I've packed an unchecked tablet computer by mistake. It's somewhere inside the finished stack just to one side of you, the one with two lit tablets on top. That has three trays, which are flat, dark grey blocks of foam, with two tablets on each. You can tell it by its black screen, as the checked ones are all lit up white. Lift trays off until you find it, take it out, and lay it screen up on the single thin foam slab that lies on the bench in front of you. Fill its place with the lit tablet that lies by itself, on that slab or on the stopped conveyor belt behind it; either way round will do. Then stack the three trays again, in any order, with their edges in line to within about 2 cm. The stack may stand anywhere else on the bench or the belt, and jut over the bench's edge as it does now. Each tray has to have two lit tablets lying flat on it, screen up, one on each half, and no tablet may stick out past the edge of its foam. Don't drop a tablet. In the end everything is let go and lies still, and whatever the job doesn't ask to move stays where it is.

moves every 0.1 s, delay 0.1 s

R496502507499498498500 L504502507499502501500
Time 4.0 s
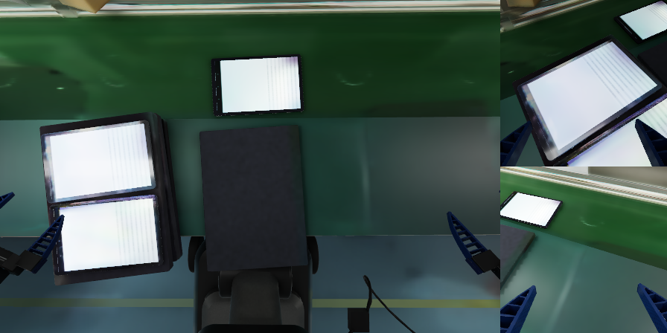C587 R600622241468558575593501538102e594578130 L397628241533560573591500459102e411601141

R493505514498496497500 L508504513499504503500
R485508526498491495490 L517507526498507506490e478491509
R480512535497489492490 L523510535498510508490e470489516
R473515547496486489484 L533515543497514510483
R468517554496483487489 L537517551497515511488
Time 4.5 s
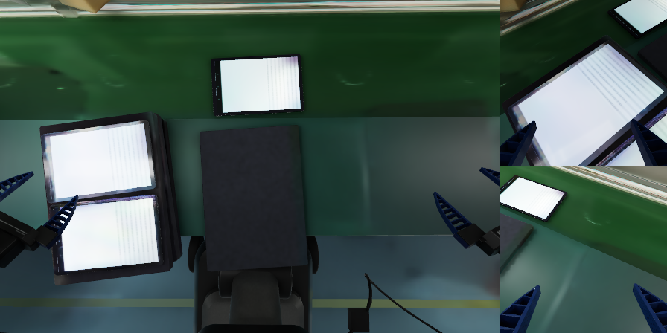C587 R595627252466565568587495548091e603578141 L404632252535566567586507449091e403599148

R465519557497481486482 L541516556498517513482
R463520558498481485487 L542517557498517514487e476498566
R462521557499481484481 L544518555500517515481e484498568
R461521557500481484487 L545519554501518515486
R463519552501483485483 L543518549501516513482
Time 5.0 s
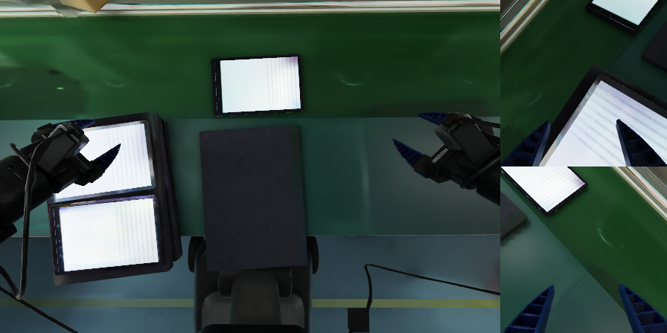C587 R577641283468579552561475576059e615579181 L427643283534577553561525425059e394601180

R464517548502485487489 L539516545502514513489
R467518539502487489486 L535518536502512511486
R471519532502488490491 L533518530502511509491
R469528531504487488483 L536526530504512510483
R464536534505486487487 L542532533505513512487
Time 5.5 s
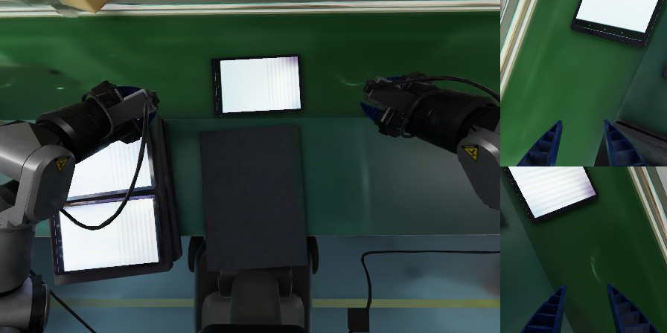C587 R563652303476584549533460585035e603587207 L444654302529581551536540416035e403603204

R458541532506485487480 L547538531506514513480
R458541531508485487486 L548537531508514513486
R463537524507488489486 L542534523506512510485
R469532519506490492492 L535528518505510508492
R479522514505493495495 L523519513505507506495
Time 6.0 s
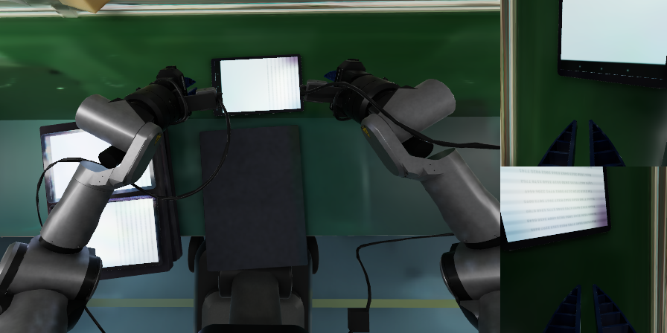C587 R545671318481582554502445583007e585595219 L465671315524580555507555417007e420607217

R486515509503496496500 L517513508503505503500
R493506504501498498500 L507507505
R496501501 L502502502
hold
hold
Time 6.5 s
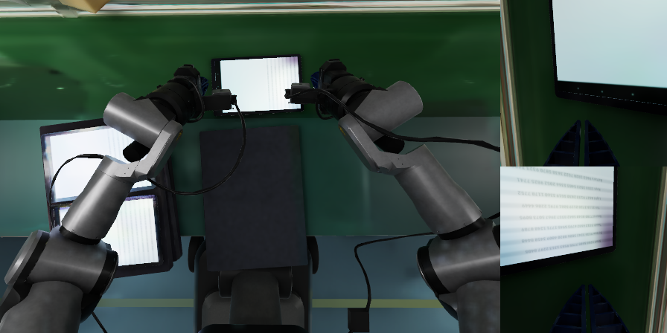C587 R542675320482581556497443582003e578597222 L469675318524579556502557418004e426607220

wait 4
R497507501 L500507500
R495513501 L500515500500499501500
R491518500 L501521499
R491520500500499500500 L502521500
R492516499 L501516500
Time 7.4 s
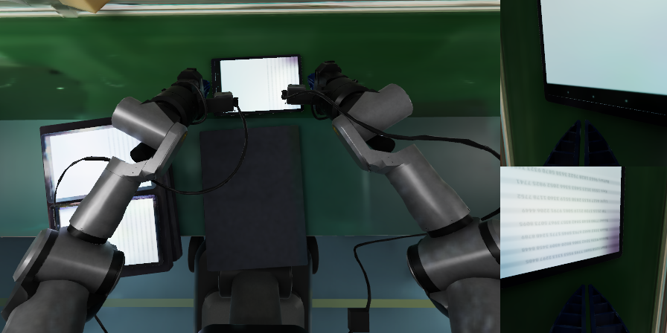C587 R539681321481581556497442582003e575598223 L469682318523579556503557418004e428607220

R495511498 L503510500
R496507500 L504507501
R496506500 L504506500
R494503499 L505503500
R492501499500499501500 L506500500
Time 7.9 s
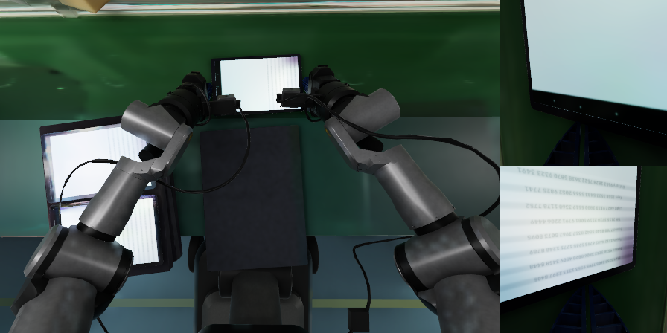C587 R537685321481581556497443582003e571599223 L471685318523580556502557418004e431608221

R491499499 L507498500501500499500
R489498500501499502500 L509497500
R486497500501499503500 L512496500501501498500
R482496500501498503500 L515495500500502497500e499498503
R478493500501498504500 L520492500501502496500e499497503
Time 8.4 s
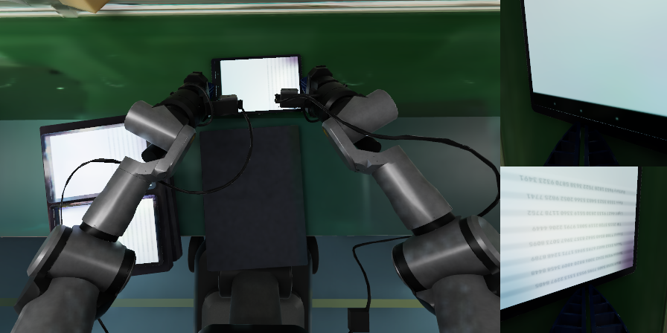C587 R537685321481581556497442582003e571600223 L471685318523580556503557418004e432608221

R473491500501497505500 L524490501502502496500
R473485500501497505500 L523484501502503496500
R474479501502498505500 L522478501502503496500
R475477502502498505500 L523475502502503495500
R475478501502497505500 L523477502502502495500
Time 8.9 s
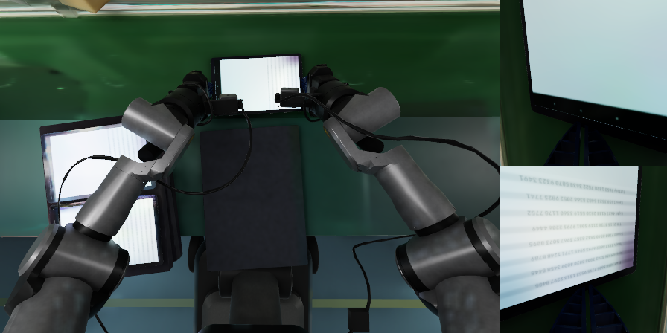C587 R536682320481581555497443582003e572599223 L471682317522580556502557418004e430607221

R474483501502497505500 L522482502502502495500
R474489501502497505500 L522487501502503495500
R475492501502497505500 L523490501502503495500
R475492501501498505500 L523490501502502495500
R475492501501498505500 L523490501502502495500
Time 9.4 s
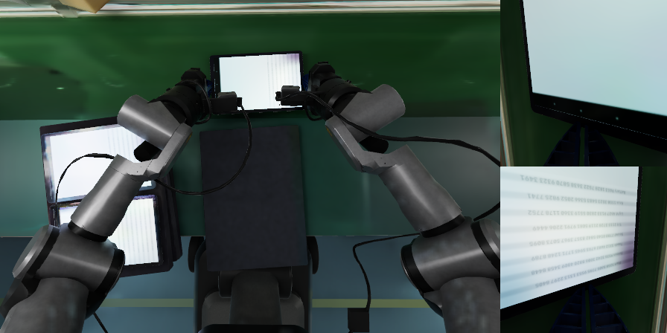C587 R536679320481581556496443582003e574599223 L471680318522580556503557418004e428606221

R475492501502498505500 L523490501502502496500
R475492501502497505500 L523490502502503496500
R475492501502497505500 L523490501502503496500
R474487495501498505500 L523485495502502495500
R474481489501498505500 L523480489502502495500
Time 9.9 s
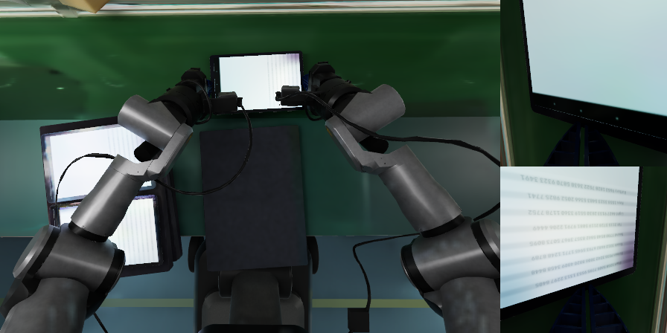C587 R536679320481581555496443582003e575599222 L471679317522580556502557418004e428607220

R472480480502496506500 L521479480502503495500
R471481473502496506500 L521480473502503496500
R471486459501496506500 L520484460502502496500
R471488450501496506500 L519487451502502495500
R471491441501496507500 L518491442501503495500
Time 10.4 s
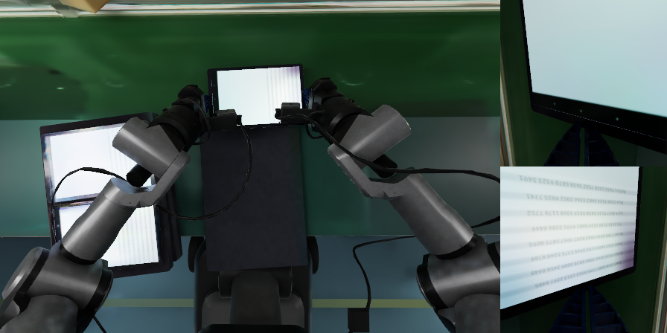C587 R535674304481581555496443582003e583603209 L470674301521580557503557418004e419611207

R472492438501496507500 L517492439501503496500
R473493436500496507500 L517493437500503496500
R473493437500496507500 L516493437500502495500
R473495444500497507500 L516495445501502495500e496504451
R474497449500497506500 L517497451501502495500e501503454
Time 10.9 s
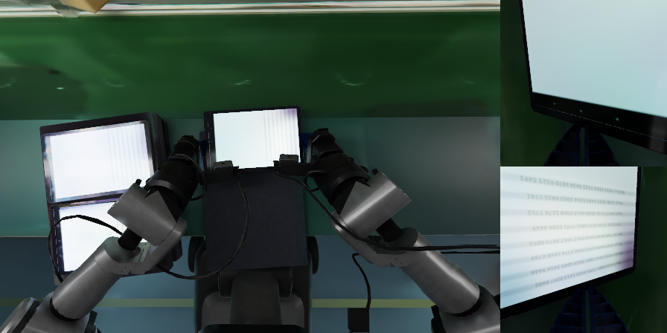C587 R532674276478580556497442582003e590607189 L467674272519580557503557418004e413615184

R476503464500497506500 L518502467501502495500
R477509475500497506500 L520506479501502494500
R479508487501497506500 L519506491501502495500
R478507492500498506500 L515505498501500495500
R481502497500498505500e489507493 L511500502502500496500
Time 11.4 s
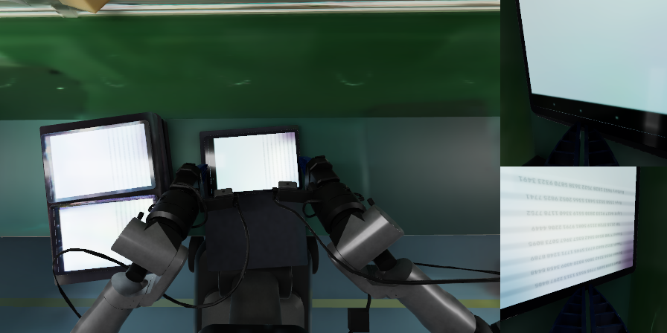C587 R533679266479581555496443582003e591608178 L468680262520581556502557418004e419617168

R484499497500498504500e490506492 L508499501501500497500
R489499498500500504500 L504499500500500498500
R494501498500500502500 L500501501500500500500e514503492
R497501499 L497501501e513502492
R500500500500500501500 L494500501500498500500
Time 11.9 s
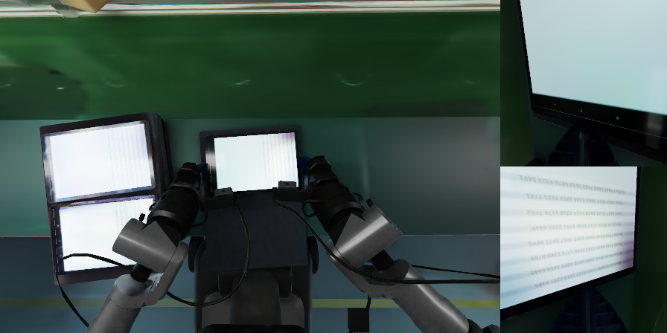C587 R533680266478580555496442582003e589610176 L467680262520580556502557418004e423618165

R502498499e498501494 L492497501
R504495499e499501493 L492495500
R504496500 L495497499
R502499500 L497500499
hold
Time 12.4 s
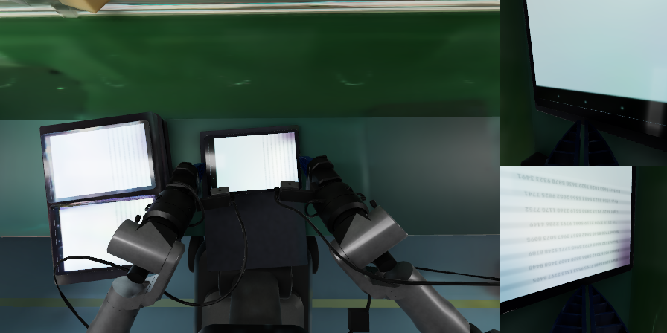C587 R533679266477580555497442582003e589609175 L465679262519580556503557418004e423618164

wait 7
R500492500 L499492500
R500484500 L499484500
R495471502499499501505 L496471502
R491462503498499501505 L492463502499500499500
R479453508498497503510e496502525 L479455505497500499510
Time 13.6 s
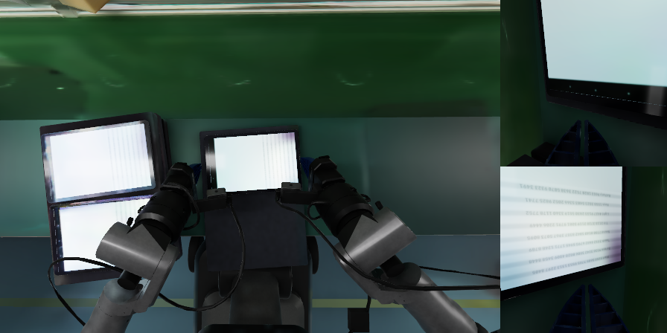C587 R532669265477582553496445583005e589609179 L463669262519581555503556417004e419617166

R469451509495496505509e492502537 L468452506495500499510
R464454511495496506513 L463455508495499499514
R464459512496496506509 L463462507495499500509e459480529
R469471508495496505510 L467472506495499500510e458476523
R474479506496497504506e498488538 L471480504496500500506
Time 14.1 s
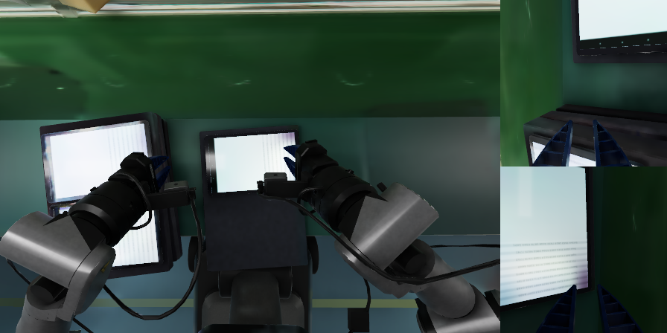C587 R516650268466584541495454589023e585609196 L446650263521587546505546411022e404610176

R470488502495497505513e499486536 L467489499495499499513
R465493500494495504510 L459495496493499500511e466469500
R453496496490495507519 L447498492490498499520e460459497
R443497493488495509515e474494532 L438498489489498499515
R440498488488495510522e475492530 L433499484489497499522
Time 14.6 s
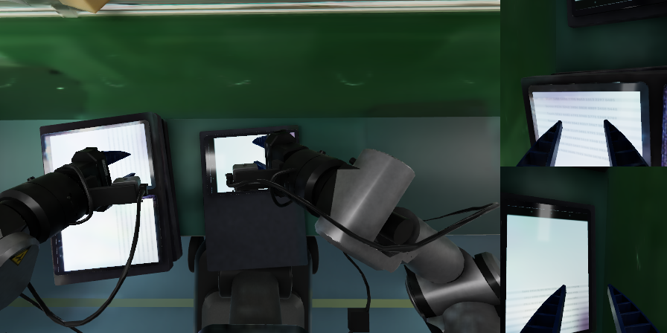C587 R498647267455585528494466594045e578606210 L428646261523591534505534406044e389597178

R441498485488495509516 L432499480488497498516e475458490
R442499479487496509522 L434499474488497498522e476455490
R441498475487496509515e472497515 L434498471488498499515
R444498471488497509519e477495513 L440499468489498498520
R450499472490497508513 L444499468490497498513e490469495
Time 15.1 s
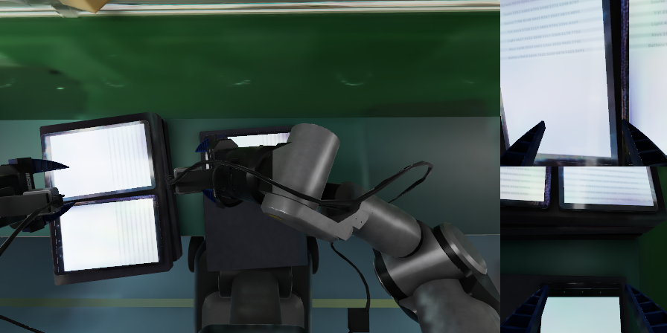C587 R466645255438578503491488599083e564604220 L392645247526596514507512401081e379578173

R458500474491498507514 L454500471491497498515e490468498
R465500477492499505508 L460500475492497500509
R476500483494499504507e494492510 L474501482494498500508
R483500488496499503500e501489514 L483500488497499499500
R495502498 L492500494e497486502
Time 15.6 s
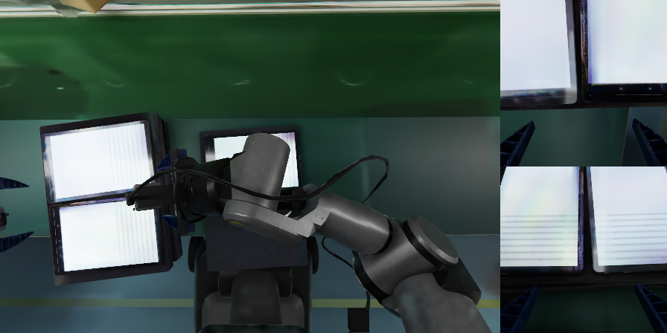C587 R450645245430571493489500599099e556604222 L375645236527596503510501400098e376568173

R498501499 L497500498e497486502
L498501498
L499501499
hold
hold
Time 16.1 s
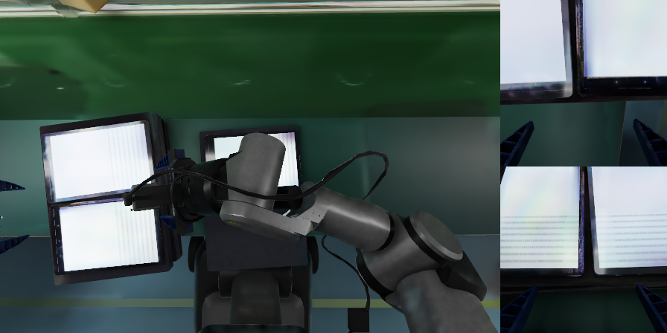C587 R449645245431572492489500599099e556603223 L374645236528596503510500401099e375565173

hold
R499506499 L500506500
R499512499 L500511500
R498521497 L500521499e499497505
R497528496e501501499 L500527499499499500500e499498507
R498531496e501500500 L500529497
R501531499 L501528500
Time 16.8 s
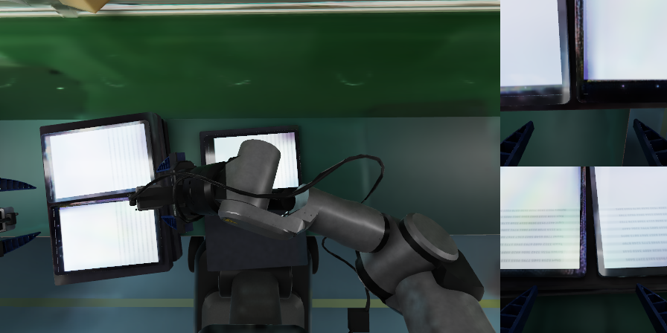C587 R448655244430571492489500599099e556604222 L374655236527596503511500401099e375566175

R501525500 L502524500
R500520498 L502519500
R496510498 L505510501e500499502
R492503498e495494507 L508503501e498493501
R489497497500499501500e496493509 L509500500
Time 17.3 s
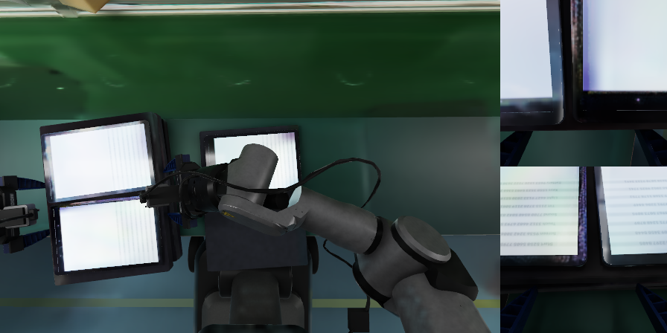C587 R446663244430571492489501599099e555605221 L376663237528596503511500401099e376570177

R492496498501498501500 L510501499500500498500
R489492497500499503500 L513500500500501497500
R485488495500499505500 L516500501501501495500
R485483496500499505500 L515496501501500496500
R485478496501500505500e500492509 L514492502500500496500
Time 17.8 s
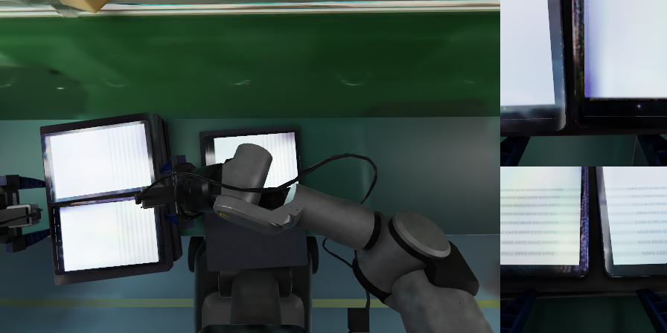C587 R445663244431572491488500599099e554603223 L376663237527596504511501401099e376569177

R485476496501500505500e501490511 L514489502500501496500
R486475497501499505500 L515487503501501496500e498489501
R486477497501499505500 L515489502501500496500e498489501
R487479496500499505500 L515491502500500495500
R487481497500499505500 L515494503500501495500
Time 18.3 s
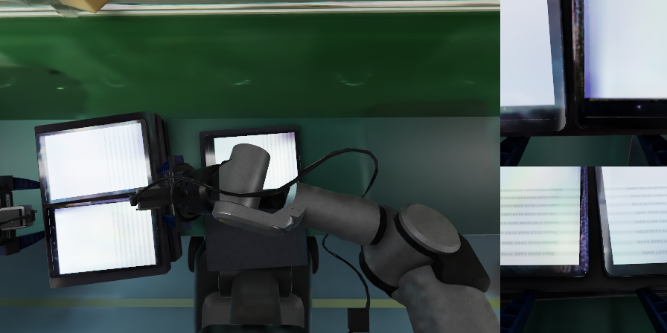C587 R445660243431572492489500599099e555600226 L376659236527596503511500401099e375565176

R486483498501499505500e498495505 L515495503501501495500
R486484497501499505500 L515496503501500496500
R486484497500499506500 L514497502500500496500
R486485497500499506500 L514497503500501496500
R485485497500499505500 L514497503501501496500
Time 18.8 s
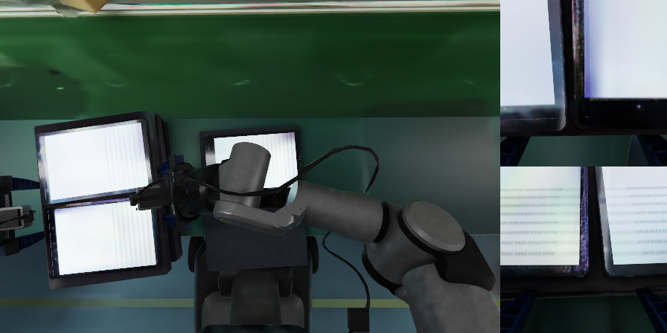C587 R446659243431572491488501599099e555599227 L377659236527596503511500401099e375564177

R485484497501499505500 L514497503501501496500
R485485496501499505500 L514497503501500496500
R486485496500499505500 L514497503501501496500
R491481497500499505500 L520492503501501496500
R496476497500500504500 L526488504501501495500
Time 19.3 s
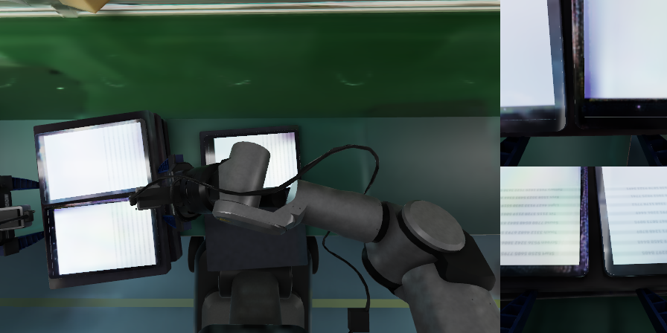C587 R446658244431572491488500599099e558598228 L377658236527596503512500401099e375564176

R509477500501500503500 L539488507501501494500
R518480502501500503500 L549491509501501493500
R530484503501500502500 L561493509501502492500
R536484502501499502500 L567495509501502492500
R541486504501499501500 L572495510502502491500
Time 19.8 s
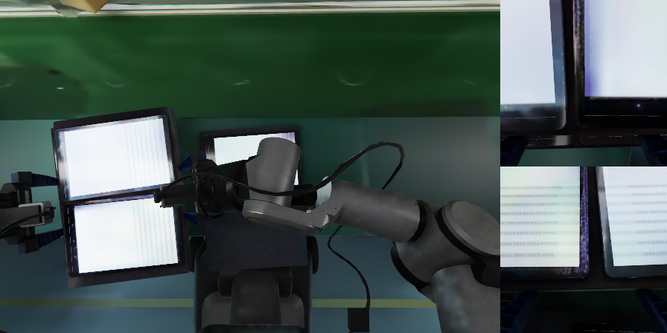C587 R464656246435576493489500599099e571595227 L396656239532595503511500401099e375563177

R542487504501500501500 L573495510502502491500
R543488503501500500500 L574494509502502490500
R543488503501500500500 L574493509502502490500
R542488503501500500500e534491482 L575493508502502491500
R543489502501500500500e532492479 L575492507502502491500e509532513
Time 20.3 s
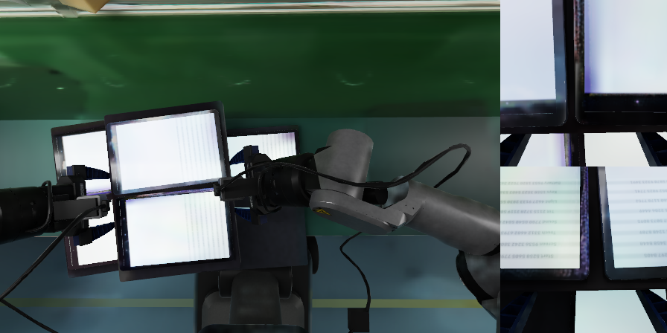C587 R494656248442581494490500599099e591588221 L425656242539592504511499401099e376571182

R542490500501501501500 L575493506502503490500e512536513
R543492499501501500500 L575493505502503490500
R543495498501500500500 L575495503502502490500
R541497498501500500500 L574496502502502490500
R541500496501500500500 L574497499502502490500
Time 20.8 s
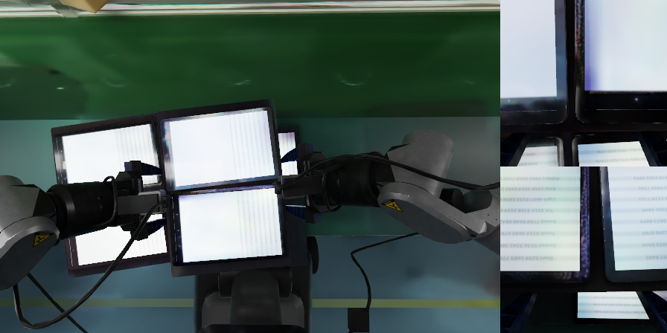C587 R520657249448585495491500600099e605581211 L451657243546589503509499400099e382585188

R541501495501501500500e520488474 L575497498502502490500
R541503494500501500500e517489474 L575497496502502490500
R541503493500501500500 L575496495502503489500
R541504492500501500500 L575495495502503489500
R541504492500501500500 L575495495502502490500
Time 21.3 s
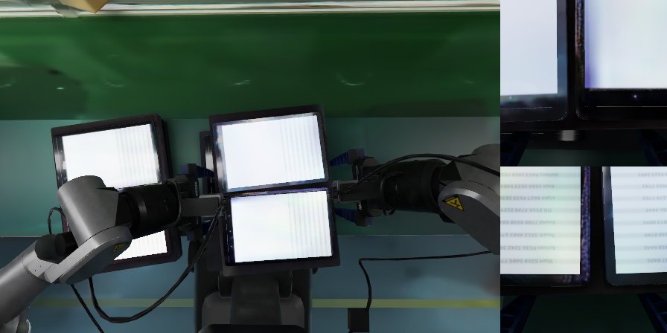C587 R550661246455589496491500600099e615572199 L480662241553585504508500400099e395601195

R541504492500502500500 L574495494502502490500
R541504491500502500500 L575494493502502489500
R540505490500501499500 L574494492501502489500
R541506490500501499500e504495484 L575492492501502489500
R540507489500502499500e503498484 L574492491502502489500e548520499
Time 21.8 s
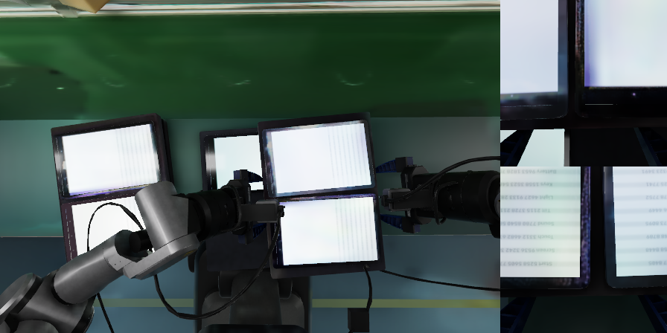C587 R581666241463593498493500600099e620563190 L512667237560580503506499400099e417614198

R540508488500502500500 L574492489502501489500e548517496
R539510487499501500500 L573495487501501489500
R538513486499502500500 L572496487501501489500
R528516488499502500500 L563498489501501490500
R521518490 L556500490501501491500
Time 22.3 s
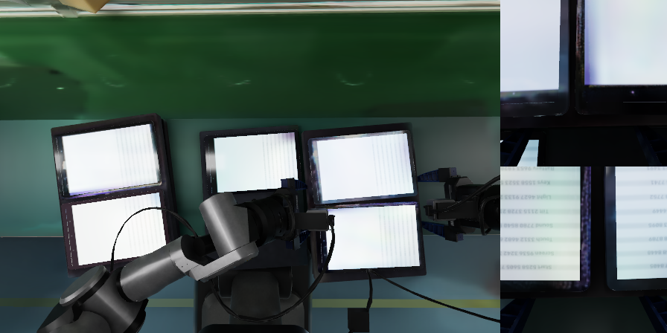C587 R609673235471596499494500600099e621563185 L539673232566575503505500400099e435620198

R505520494500501503500 L541503494501501492500e518498510
R495522496500501503500 L532503496501501493500e510497513
R486517500500500504500 L521501499501501494500
R485512501499500504500 L517496499501500494500
R487506501500500504500 L514493500501500495500
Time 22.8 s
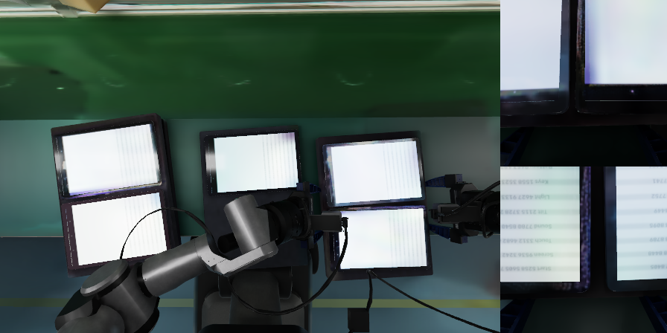C587 R616682233473596499495500600099e619569185 L546682230567574503505500400099e441619200

R489504499500500503500 L510494499500500497500e499497510
R493503499 L507496499500500498500e497496512
R496503498499500501500 L503499499500501499500
R499502499 L501500499
R502501499 L499500499
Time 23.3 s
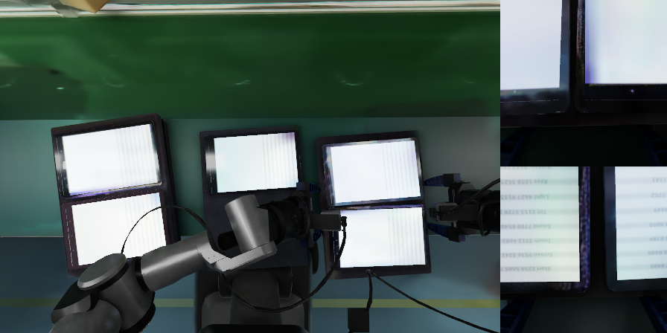C587 R616683233473596499495500600099e619571186 L546683230568573503504500400099e440618203

R504499500 L497499499
R505497500 L495497499e491497507
R503497501 L496497499e493497507
L499498500
L501499499
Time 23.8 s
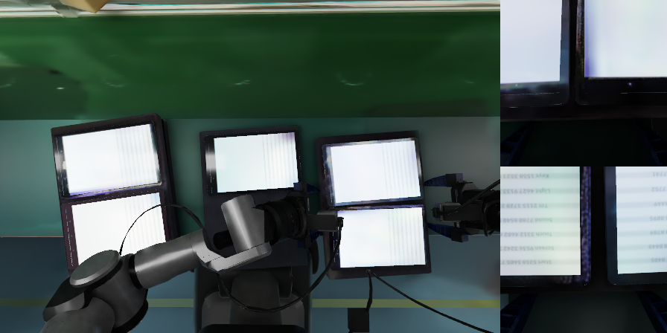C587 R617682233472596499495500600099e619570186 L545683230568573503504500400099e437618205

L501499500
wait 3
R500492500 L500491500
R500484500 L500483500
R493475500 L493474502501500501500
R486469499 L486469502
R472475501500499502500 L472475503501499502500
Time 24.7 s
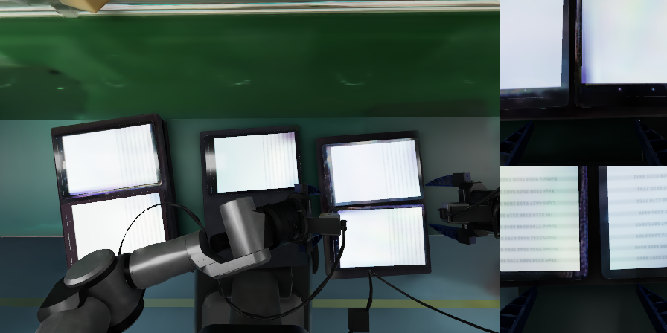C587 R615674234472596499496500600099e620565185 L543675229568573502504499400099e434617205

R460484501500498503500 L459484503501499503500
R444490501500498505500 L443491503500499505500
R435492502500498506500 L434492502499499505500
R429493502500498506500 L429493503500499506500
R427492503500498506500e497518504 L428493503500499506500
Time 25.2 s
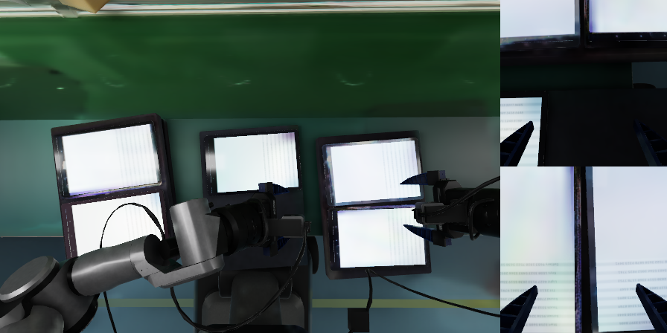C587 R591667235466594498495500600099e621559185 L518667231563578503505500400099e414610204

R425492503500497507500e495525505 L428493503500499506500e451472480
R425491505500498508500 L428493503500499506500e454468476
R426491505500498507500 L428493502499498506500
R426491504500498507500 L428492503500498506500
R425491503500498507500 L427492503500499506500
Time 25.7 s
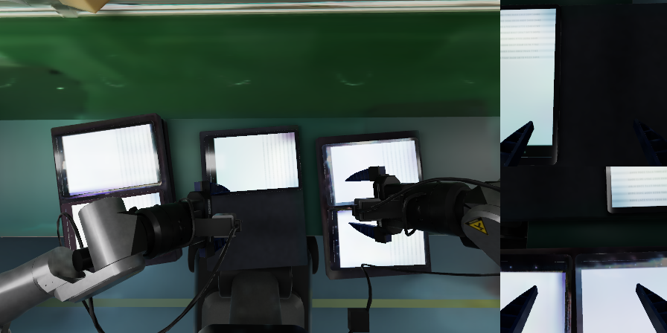C587 R555663238456590497494501600099e618571190 L481663232555584503507500400099e389592196

R426491503500497507500 L427493502500499506500
R425491503500497507500e471542521 L426494503500498507500e477449479
R425492503500498507500e466542521 L425496502499498507500e484452480
R423492503500498508500 L426496502499498507500
R425493503500498507500 L425497503499497507500
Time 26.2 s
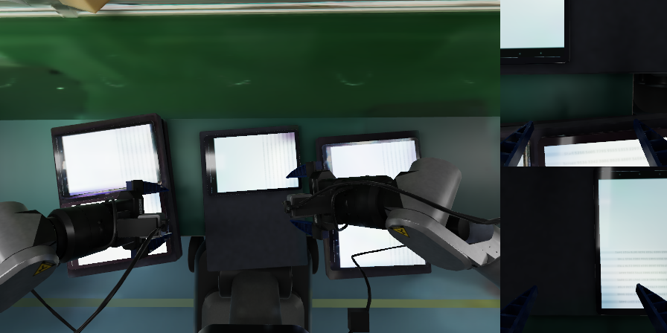C587 R519660240447584495492500600099e604590201 L445659233546588504507500400099e376566187

R427494502500498506500 L425497502499498507500
R426495502500498506500 L424497502499498507500
R426495502499498507500 L425497502499498507500
R427495502499498507500 L425497502499498506500e501487495
R429496503499499506500 L427497500499498506500e500498493
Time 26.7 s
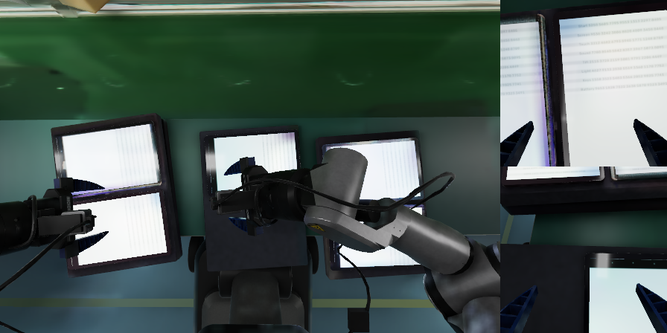C587 R482657242438578494490500599099e582602213 L407657235537593503508500400099e374548185

R431496502499499506500 L430498501499497506500
R441496501500499505500 L442498501499498505500
R450497501500499504500 L452497503500498504500
R466498500 L468498503
R477498500500499502500 L478499502
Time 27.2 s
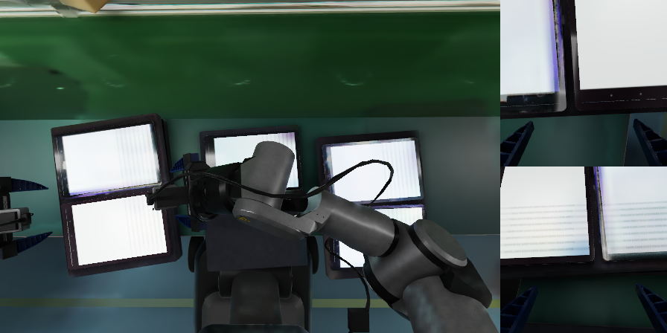C587 R451656244431572492488500599099e559605220 L376655236528596503511500401099e374550183

R488499500 L490500500
R495499500e498497504 L496500500
Re501497504
hold
hold
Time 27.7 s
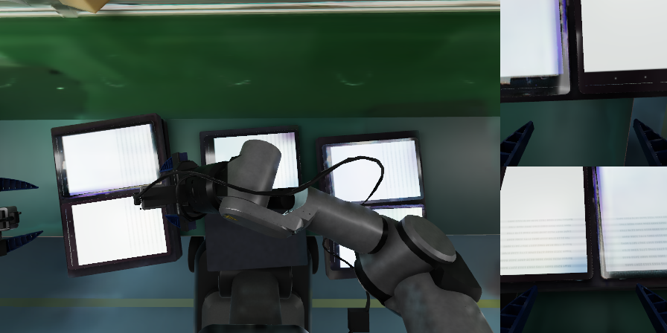C587 R448655244431572492488499599099e556604221 L374655236528596503511500401099e374553183

hold
R499509502 L501508501500499501500
R500518505 L503517502
R500529504499499500500 L504528502
R499537503e492500501 L504535503500499500500
R499535500e493499501 L504532502
